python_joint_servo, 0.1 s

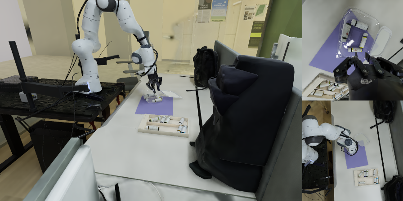R joints -5 19 13 -144 37 175 14, 499 42 95, 21 14 -97, 67 70 24, 31. Camera 682 -1194 570, -16 90 -41, 98 18 0
arm.servo_j([-0.090, 0.334, 0.223, -2.517, 0.637, 3.061, 0.238])
arm.gripper.move(0.031)

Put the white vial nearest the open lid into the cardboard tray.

arm.servo_j([-0.101, 0.341, 0.293, -2.517, 0.746, 3.110, 0.305])
